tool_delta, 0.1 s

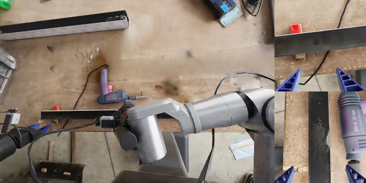R -163 570 -70, -51 86 -2, -4 0 100, 74. L -563 556 -121, 1 95 32, 100 0 -5, 55. Camera 703, -18 98 6, 98 18 0

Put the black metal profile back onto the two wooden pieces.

done
